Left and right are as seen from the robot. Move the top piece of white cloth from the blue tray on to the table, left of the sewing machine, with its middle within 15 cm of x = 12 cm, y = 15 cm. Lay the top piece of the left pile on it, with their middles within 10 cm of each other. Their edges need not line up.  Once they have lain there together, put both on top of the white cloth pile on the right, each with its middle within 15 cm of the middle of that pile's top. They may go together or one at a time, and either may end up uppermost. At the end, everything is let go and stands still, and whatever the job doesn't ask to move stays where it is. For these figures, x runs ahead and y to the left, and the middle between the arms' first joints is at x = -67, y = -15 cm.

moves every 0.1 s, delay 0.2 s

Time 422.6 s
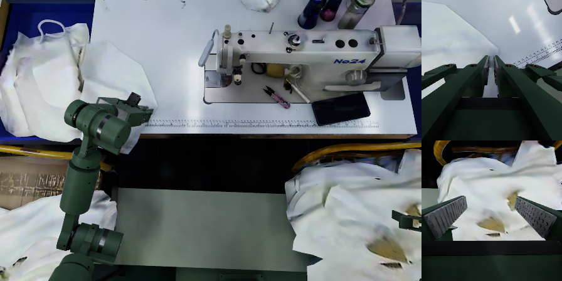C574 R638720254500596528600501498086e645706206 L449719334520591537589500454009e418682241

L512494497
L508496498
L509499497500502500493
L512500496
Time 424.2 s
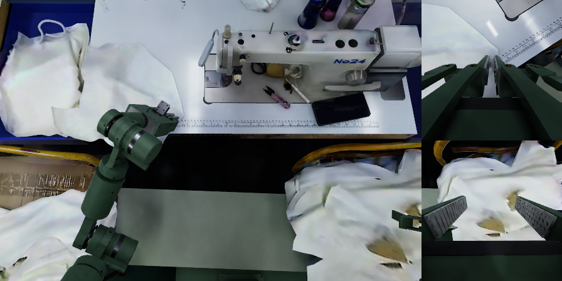C574 R638720254500596528600501498086e645706206 L470717327524590535583500445009e427684241

L511501496500502500493
L513501496500502500493
L513501496500502500493
L513501495500502500493
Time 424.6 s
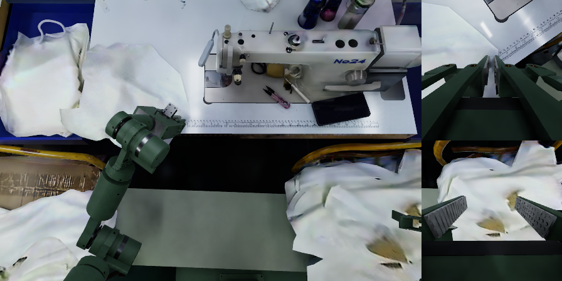C574 R638720254500596528600501498086e645706206 L474717325525590535582500442009e429684241

L513501496500502500493
L512500496500502500493
L510500496500502500493
L507500498
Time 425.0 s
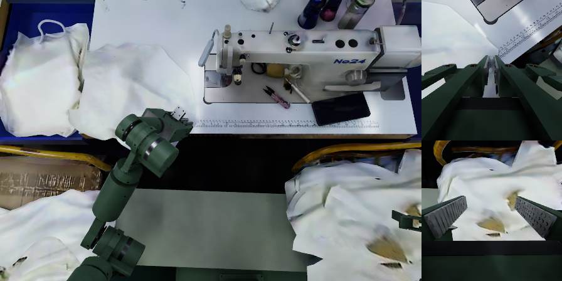C574 R638720254500596528600501498086e645706206 L480718323526590534580500440008e431684240

L506500498500501500493
L507501498
L507501498500502500493
L506500498
